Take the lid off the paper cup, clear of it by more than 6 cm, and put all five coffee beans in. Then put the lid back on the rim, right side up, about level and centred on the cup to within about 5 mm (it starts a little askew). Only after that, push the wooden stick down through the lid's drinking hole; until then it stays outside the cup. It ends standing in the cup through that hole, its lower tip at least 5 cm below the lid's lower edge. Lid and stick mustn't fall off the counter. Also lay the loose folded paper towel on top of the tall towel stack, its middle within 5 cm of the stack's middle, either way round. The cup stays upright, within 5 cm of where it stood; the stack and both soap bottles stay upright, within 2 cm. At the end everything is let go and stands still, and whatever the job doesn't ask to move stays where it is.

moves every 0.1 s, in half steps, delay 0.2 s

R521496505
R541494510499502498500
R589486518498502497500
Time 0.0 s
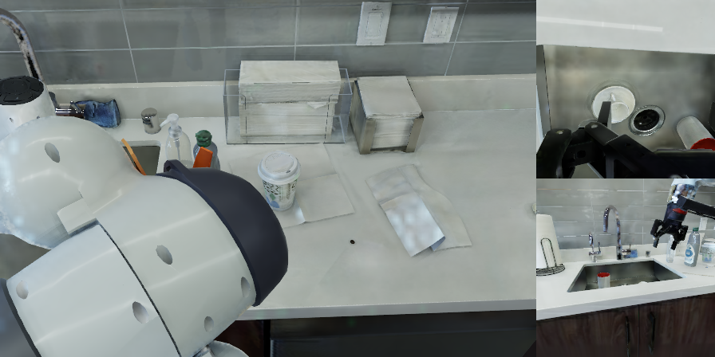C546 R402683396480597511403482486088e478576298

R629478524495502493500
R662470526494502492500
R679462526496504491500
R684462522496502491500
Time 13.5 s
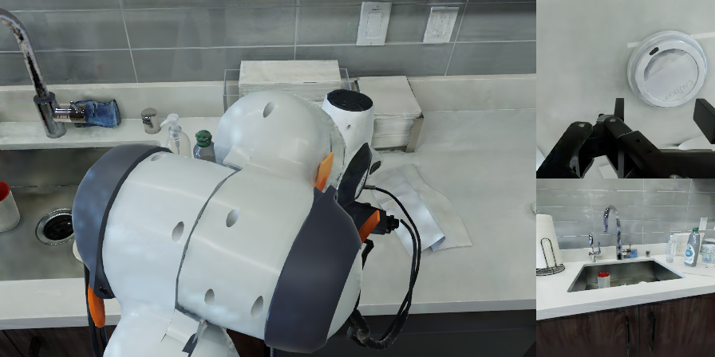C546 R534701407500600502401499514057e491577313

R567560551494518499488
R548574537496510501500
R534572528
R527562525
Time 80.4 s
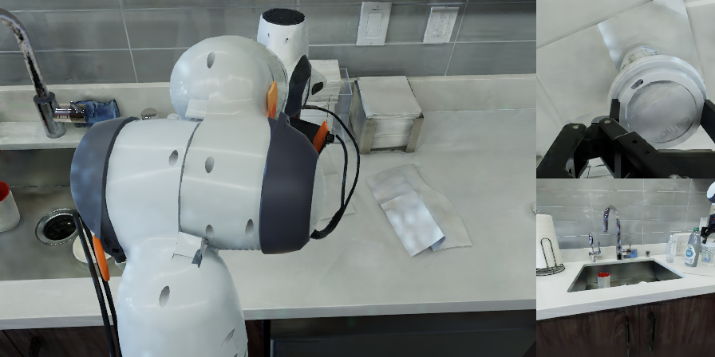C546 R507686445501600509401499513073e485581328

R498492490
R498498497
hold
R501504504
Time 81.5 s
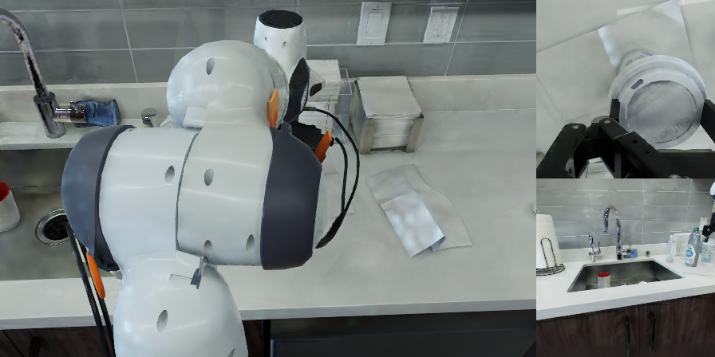C546 R507684442501599511401500512073e485579324

R502498506
R502496506
R501496504
hold
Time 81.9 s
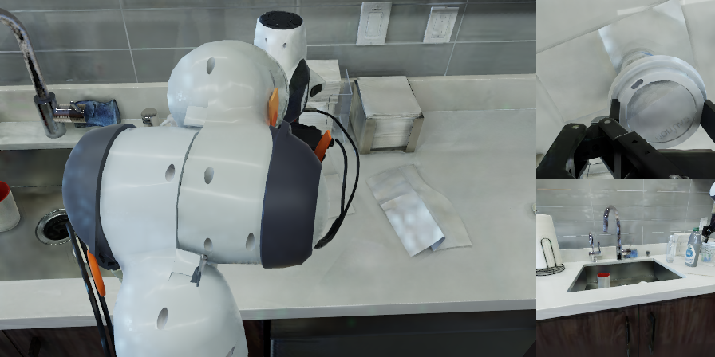C546 R507685442501599511401500512073e485580325

hold
hold
hold
hold
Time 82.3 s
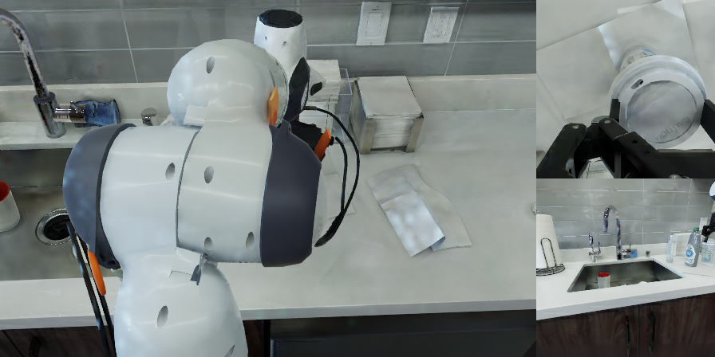C546 R507685443501599511401500512073e485580325

R500502500
R501506502
R501508502
R501508504
R502506506
R500506507
R500504507
R500504507
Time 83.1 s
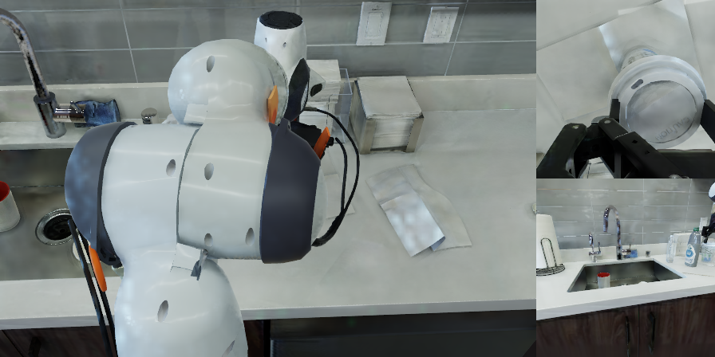C546 R507686444502599510401500512073e485580326

R499502506
R499502506
R500500503
hold
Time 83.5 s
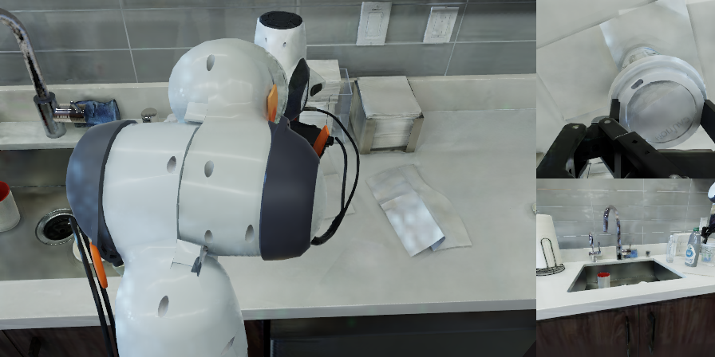C546 R507686444502599510401501512073e485580327

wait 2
R497502502
R496504505
R496506505497500502490
R496508505494500502490
R495508503492500503490
R495508503490500502490
R496506501492500503490
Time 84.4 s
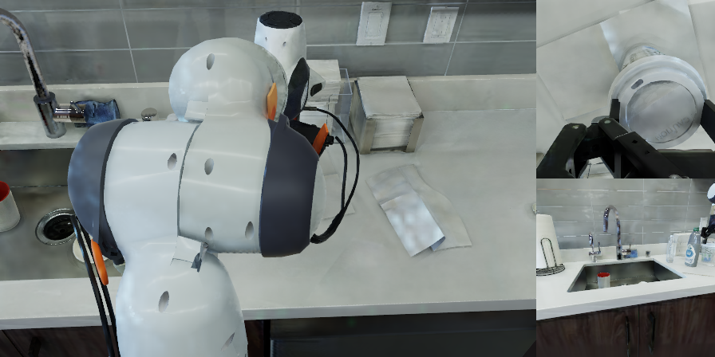C546 R508687445502600509401501512073e485581329

R496504501495500503490
R496504501
R494504499
R494504499
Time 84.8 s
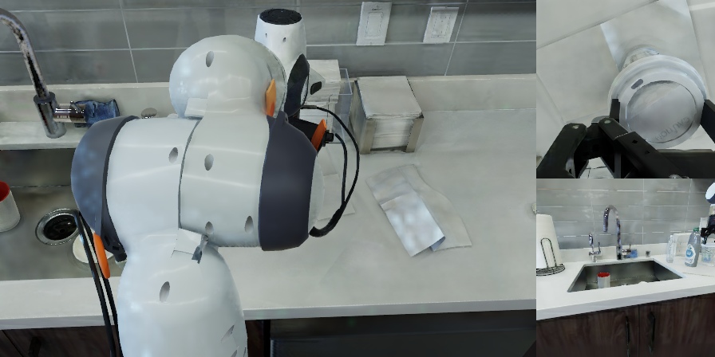C546 R508687445502600506401501512073e485582330

R494504499
R494502499
R496502501
hold
hold
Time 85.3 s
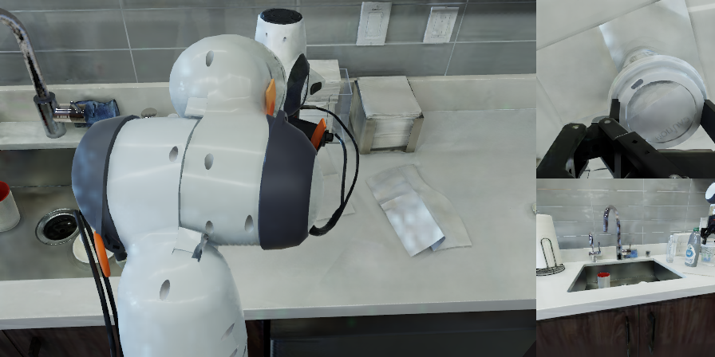C546 R507687445501600506401501513073e485582331

hold
hold
hold
hold
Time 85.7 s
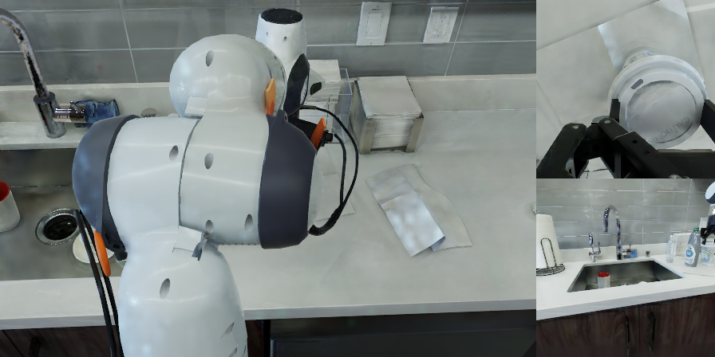C546 R507688445501600506401500513073e485582331

R502502499496500501490
R502504499493500500490
R501504502491500501490
R501504502491500501490
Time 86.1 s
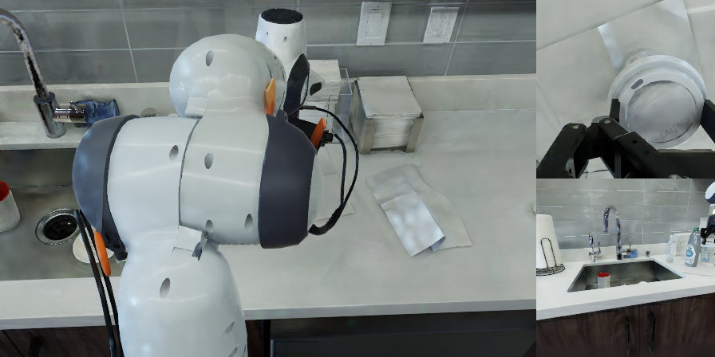C546 R507688445500600504401500512073e485582332

R501504502493500500490
R503504500
R502504499
R502504499
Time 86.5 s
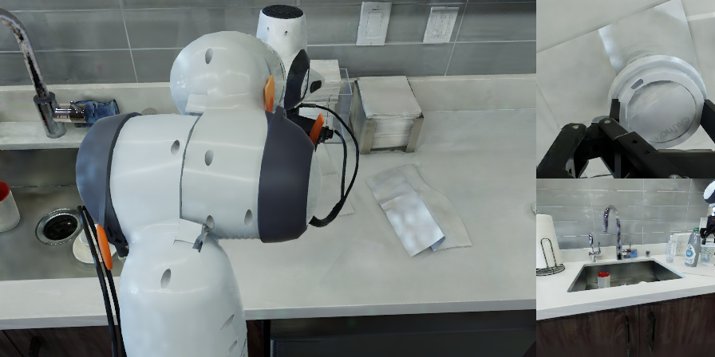C546 R507688445500600501401500512073e485583333

R500504497
R500504497
R500504497
R500504497
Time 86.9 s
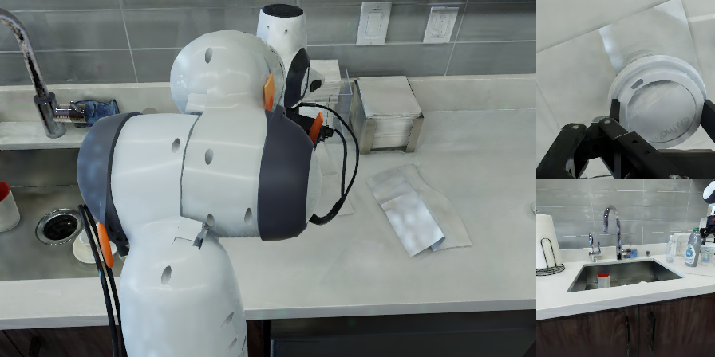C546 R507688446500600500401500512073e485583334

R500504497
R500504497
R500504497
R500504497
R500504497
R500502497500500500514
hold
R500502497500500500516
R501496502502500499508
R501468504
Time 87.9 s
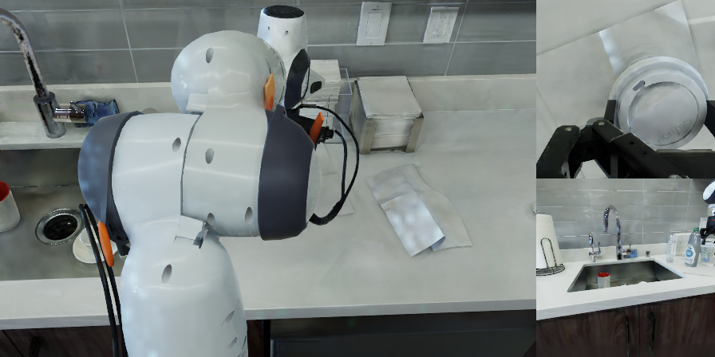C546 R507690445500600498401500512087e485583334

R501444504
R494416487502496496495
R487394470498490494495
R470394426491476484483
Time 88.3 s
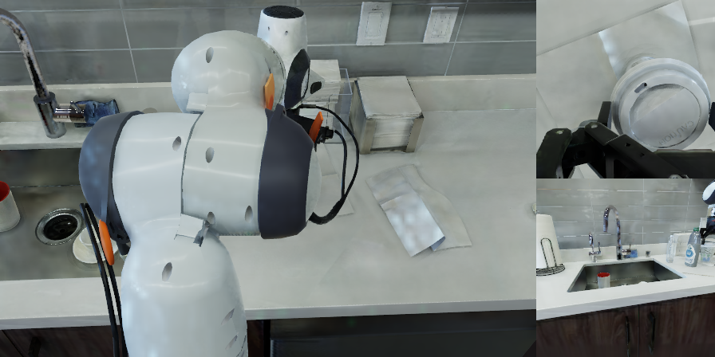C546 R507687445500600499401500512087e485583333

R455404390487466478487
R441416360480456472475
R433428342478452472484
R429438335475448471470
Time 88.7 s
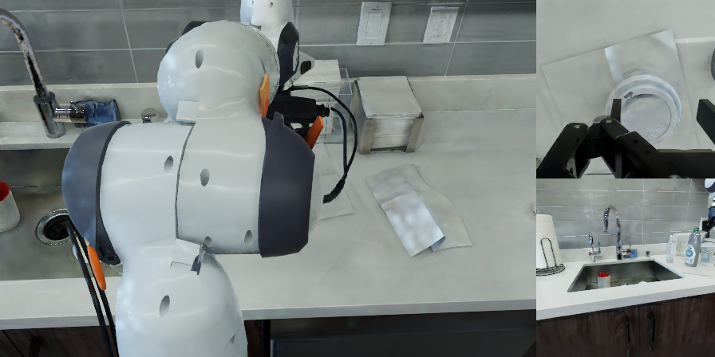C546 R501674434508599491400508498070e484579323

R426444335473446472478
R407470357468442471477
R392494380462438470487
R377530430459440473491
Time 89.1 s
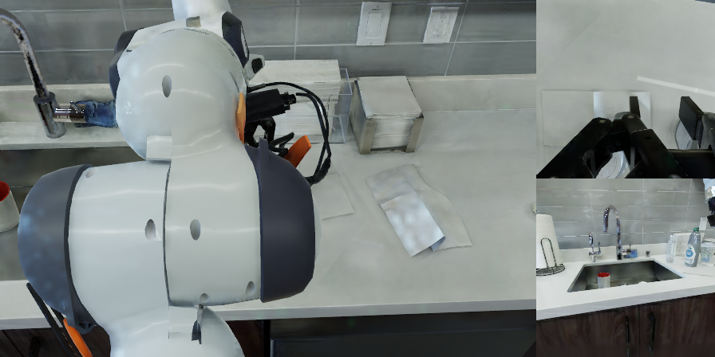C546 R488666411525594479406518470039e482576311

R372558470456444475500
R373580511455450478500
R375588538453454479500
R374588557455460481500
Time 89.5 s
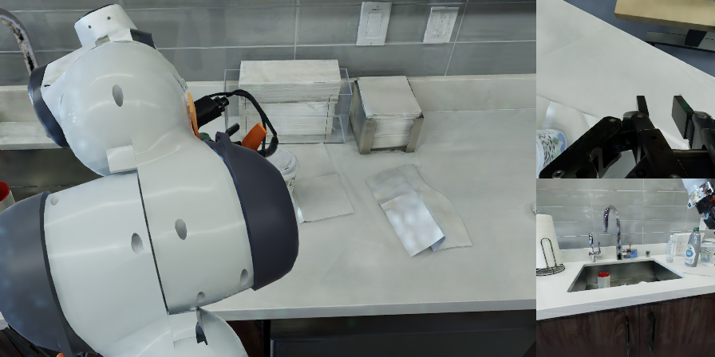C546 R467672399543585469422519441030e476578315

R371586563453462482500
R384580561455466485500
R396576558458468485500
R430580547472478488500
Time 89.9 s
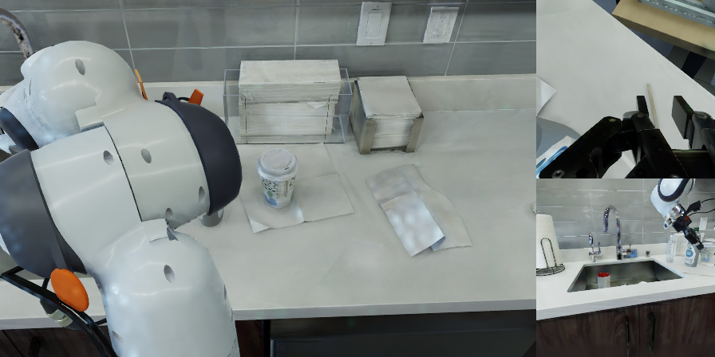C546 R449686403556572460437507423030e465587335

R456586538484488491500
R482578527494494495500
R499566520
R504546519506496498500
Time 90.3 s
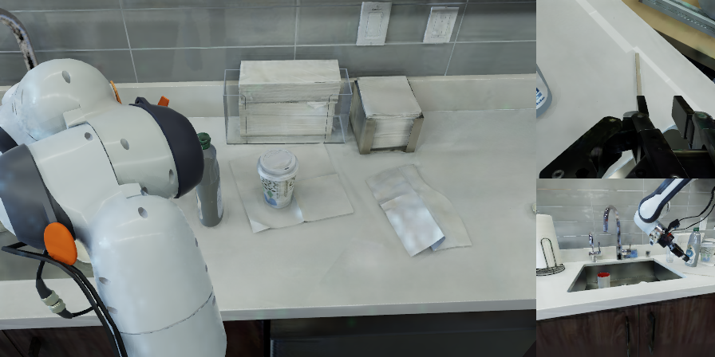C546 R440701405562564455443498418030e456598350

R504532519509496499500
R504514519509496499500
R504506517509498499500
R504500517509498499500
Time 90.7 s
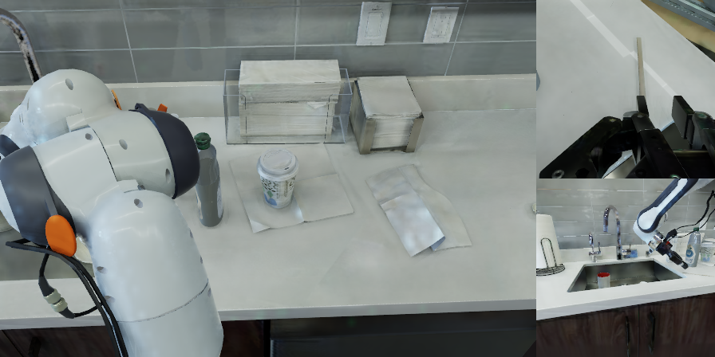C546 R441708405563563454443496418030e454602353

R504500517509498499500
R503500518509498499500
R503500518509498499500
R502498513509498499500
R501496509506498498500
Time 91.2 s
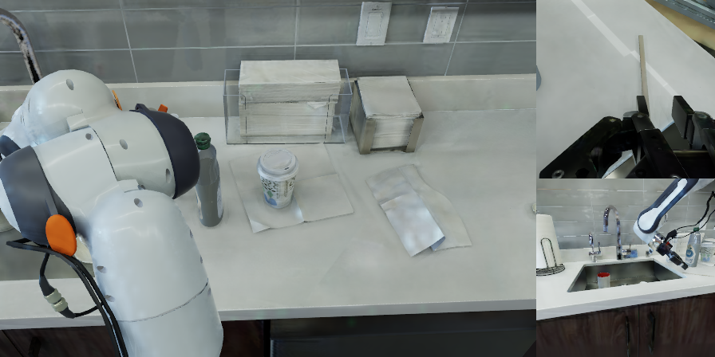C546 R441708406563563455444497417030e454603353

R500496503
R499494498
R498494497
R500496497
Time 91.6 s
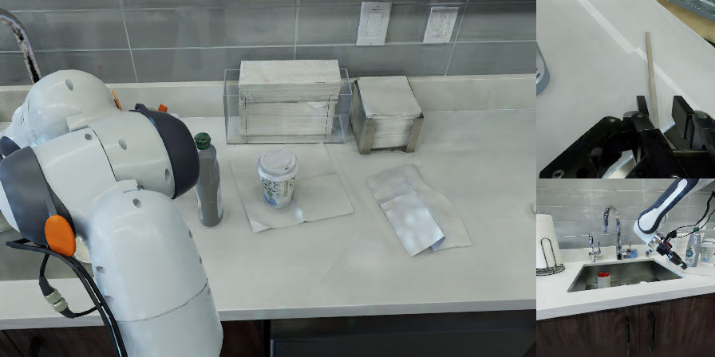C546 R441708408564564457444499417030e454602353

R502498496
R503500498
R505500497
R502502496
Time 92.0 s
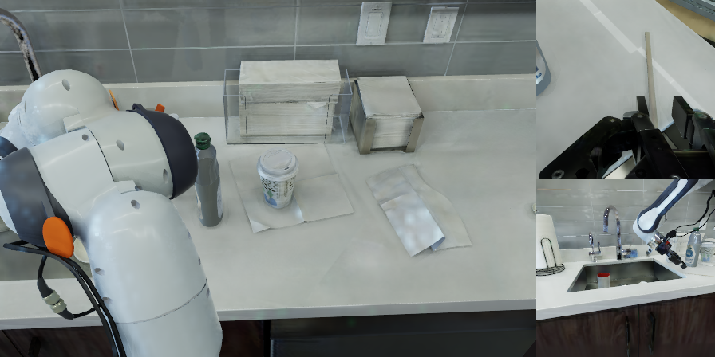C546 R441708408564564457444500417030e454602353

R502500496
hold
hold
hold
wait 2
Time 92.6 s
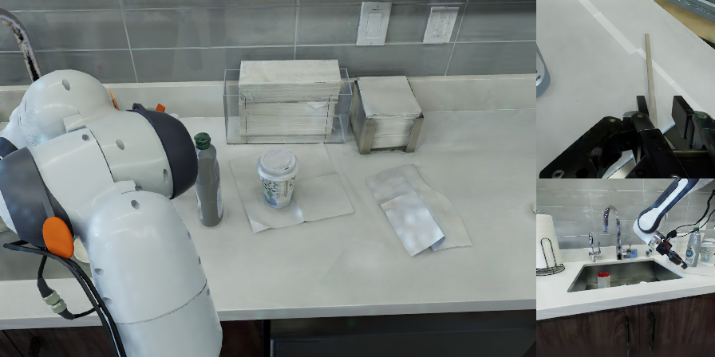C546 R441707407564564457444500417030e454602353

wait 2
R502514499500500500492
R503526498500500500492
R505534497500500500490
R506536498
R506532501
R505530504
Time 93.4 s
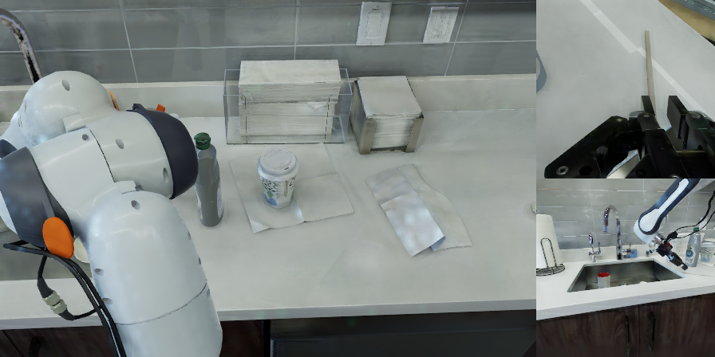C546 R442710406564564458445500417018e454602353

R502528506
R502526506
R500522507
R500518507
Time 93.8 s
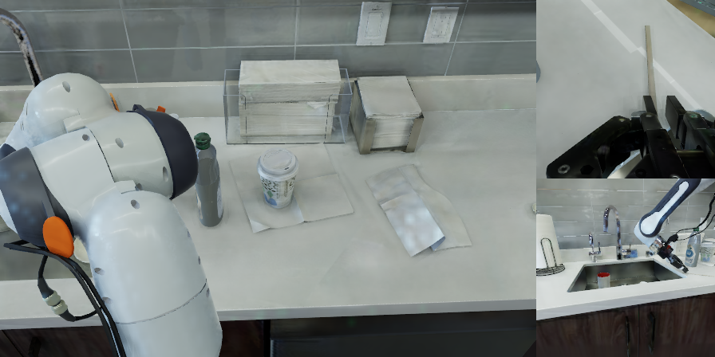C546 R442713406564564458445500416018e454602353

R500514507
R500512507
R501512509
R500510507
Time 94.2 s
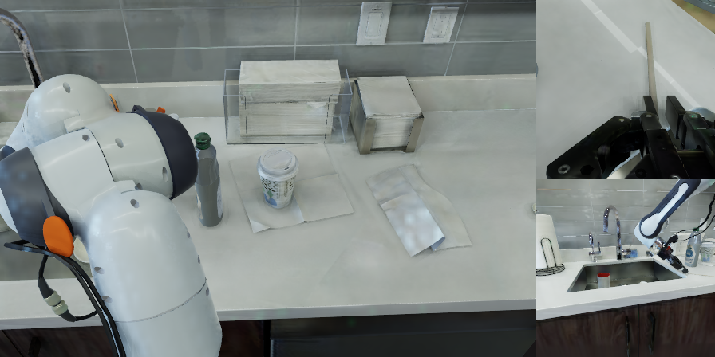C546 R442714406564564458445500417018e454603353

R500508507
R497506507
R497506507
R497506507
R498506504
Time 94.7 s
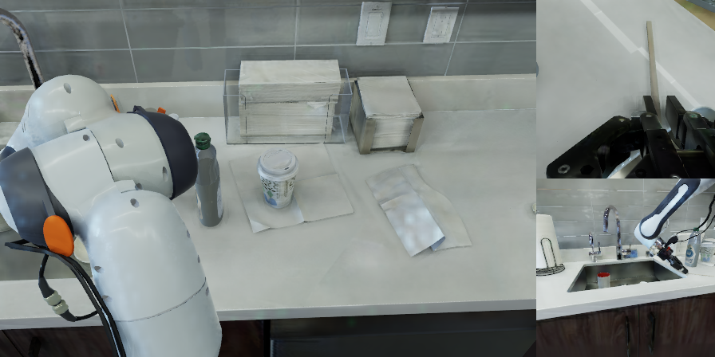C546 R442714406564564458445500417018e453603354

R498506504
R497506502
R497506502
R497506502
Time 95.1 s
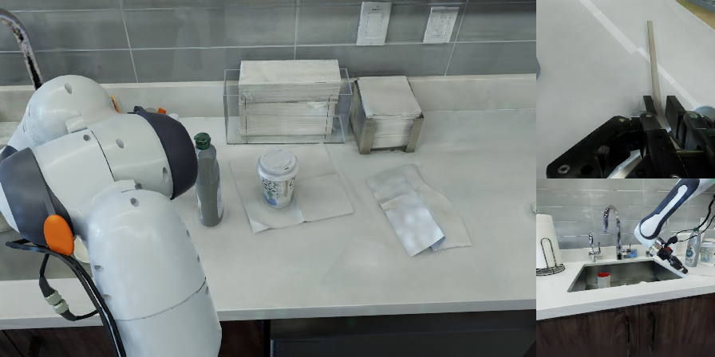C546 R442714407564564457444500417018e453604354

R498506501
R498506501
R498506501
R498506501
R498506501
R498506501501500502482
R498508501501500502482
R498508501501500502484
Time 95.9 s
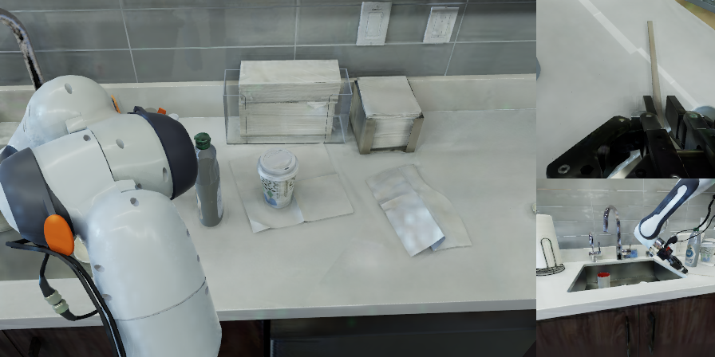C546 R442714407564564457444500417015e453604354

R497506500500500500493
R497504500500500500493
R497504500500500500493
R497504500
R497504500
R497504500
R497504500
R497504500
R497504500
R497504500
R497504500
R497504500
R497490500
R497476500
R500458500
R503442498501500502493
R518424495510500508493
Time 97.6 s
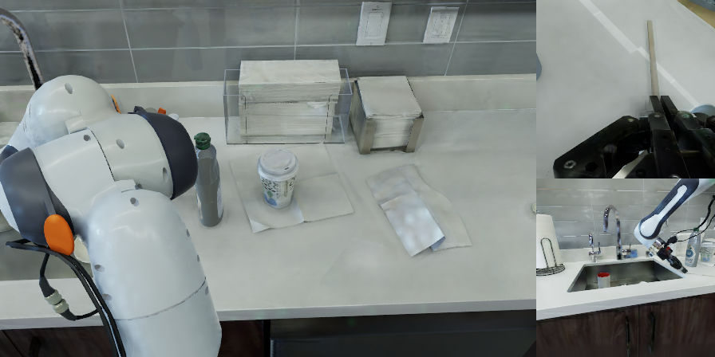C546 R442714407564564457444500417006e454603354

R534410489518502515493
R547400484524502520493
R558398474529502524493
R562402466531500527493
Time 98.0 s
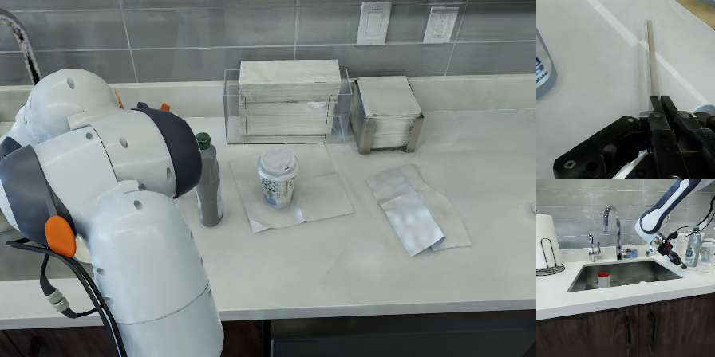C546 R444707411560570461443504418006e457598349

R562406459531500527493
R560412453529500528493
R559416451528500529493
R557422453527502532493
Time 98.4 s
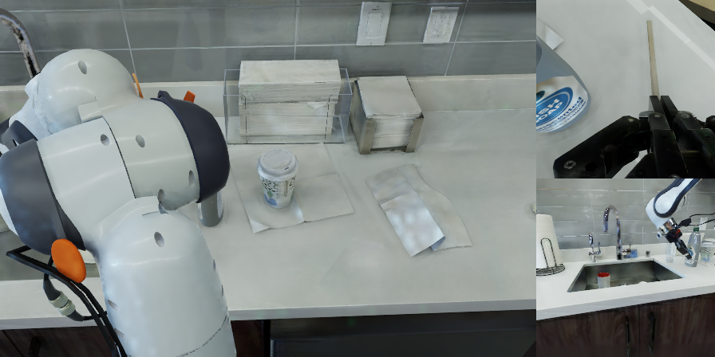C546 R452695413552581473440512421006e466587336

R556424454527502532493
R555428457527502532493
R553430461527502532493
R552432463527500532493
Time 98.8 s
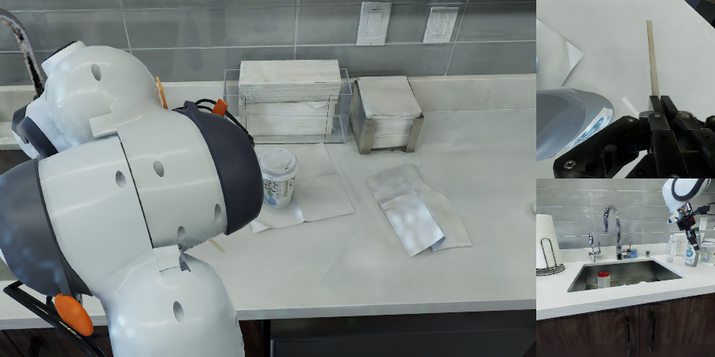C546 R460684413541590485437517424006e474579320

R550436467529500534493
R551440472529500534493
R550442474527500535493
R550444477527500535493
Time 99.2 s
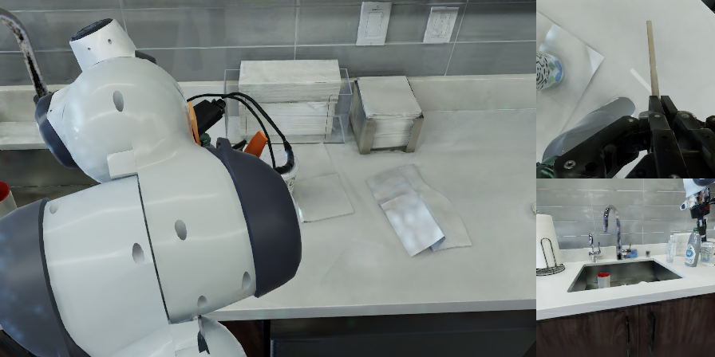C546 R468674414529596498433520429006e481576305

R549446483527500535493
R548450486527500535493
R546452490529500534493
R545454495529500534493
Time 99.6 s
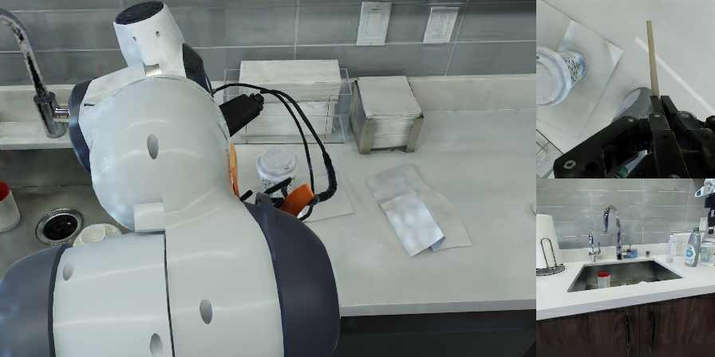C546 R477666416516598511428519434006e486576293

R545456498529500534493
R546458502527498535493
R545460505527498535493
R545460508527498535493
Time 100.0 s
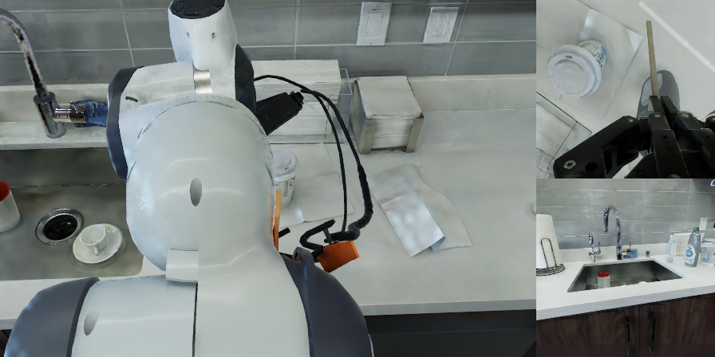C546 R487658420503597525423518439006e490577285

R543458509527498535493
R540458511528498537493
R535456512528496537493
R532456514528496537493
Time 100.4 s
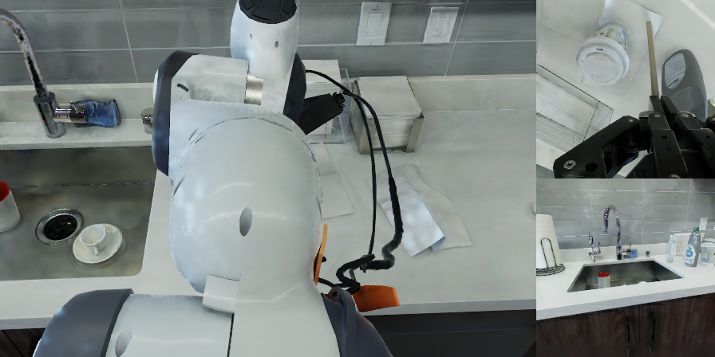C546 R497652425491592537419514444006e494578282

R531452517528496537493
R532450521528496537493
R532446524528496537493
R529452524528494537493
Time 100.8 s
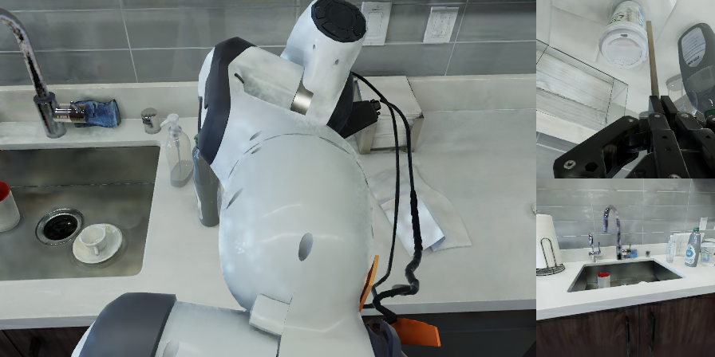C546 R507647429478584549415509448006e499580280

R524458524530494535493
R515484519523494530493
R508506514518492522493
R493526507513492515493
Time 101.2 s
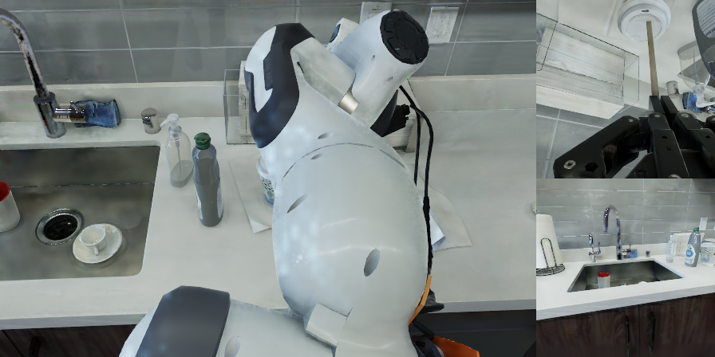C546 R515642433468574559413503450006e505581281

R483538504510492510493
R477538499507492507493
R475536496505492507493
R474530494505492507493
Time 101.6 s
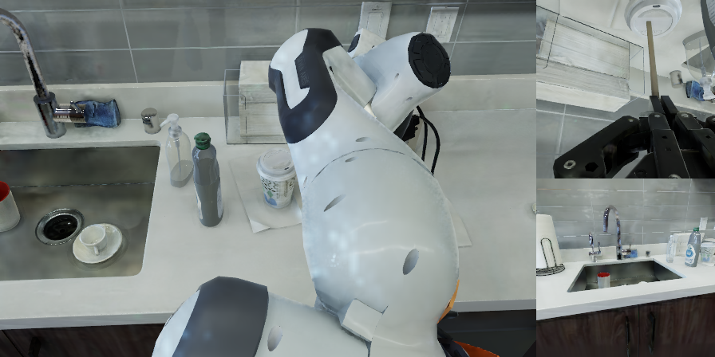C546 R517646435465571561414501450006e508582282

R477526494506494508493
R477518494506494508493
R478514493506494508493
R477508492506494505493
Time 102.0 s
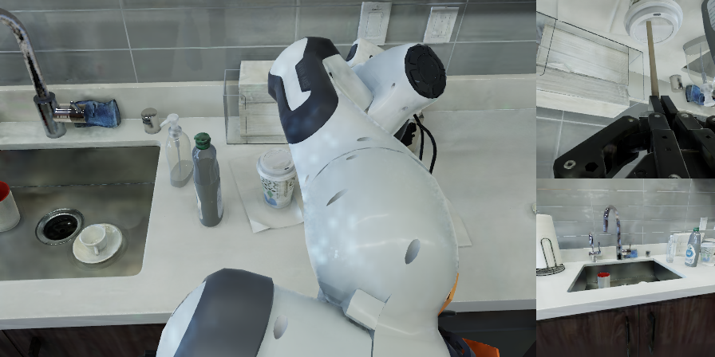C546 R517649435465571561414501450006e509582283

R475506493506494505493
R475506493506492505493
R475506493505492507493
R478504493505494507493
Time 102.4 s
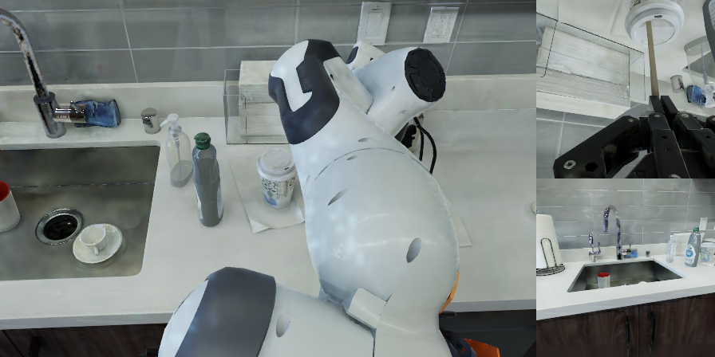C546 R517650435465571561414501449006e509582283

R485500493505496507493
R491496494503498505493
R497494495
R498494497
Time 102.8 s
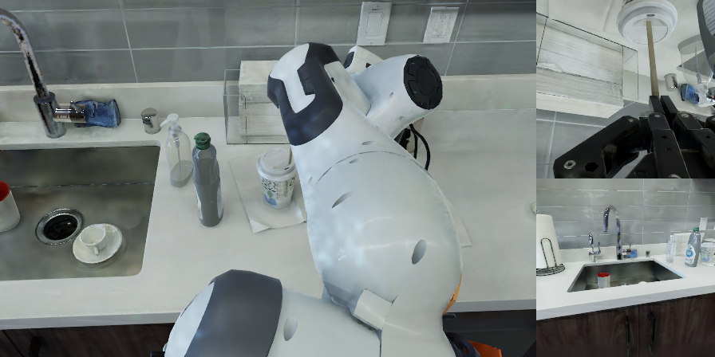C546 R514651434462569561415500447006e510582283

hold
hold
hold
R501504502
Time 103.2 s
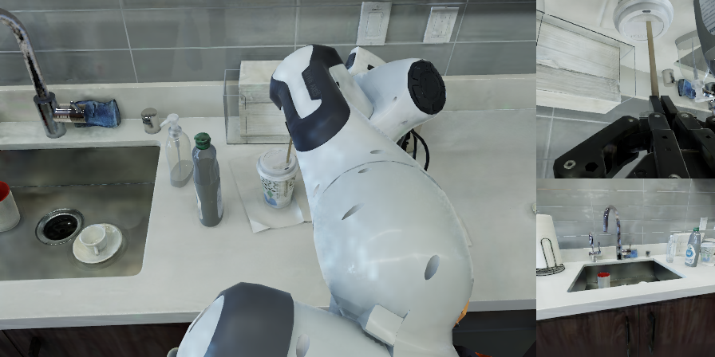C546 R514650434461568562415499447006e511583281

R501504502
R502504503
R502502503
R504502502
R504502502
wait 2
R504498502
R504498502
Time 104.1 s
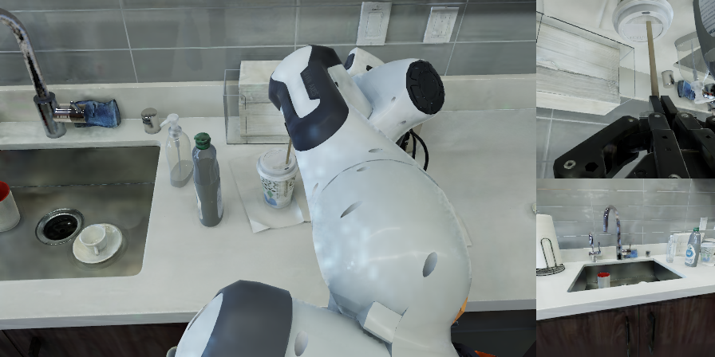C546 R514650434461568562415499447006e511583282

R504496502
R503500500
R501504502
R501508502
R501510502
R500512500
R498514501
R497514502
R496514501
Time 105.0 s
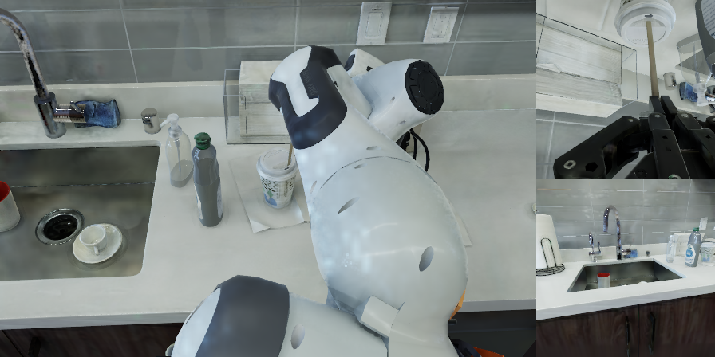C546 R515651434462569561415499448006e511583282

R494512499
R494508499
R494506499
R493506497
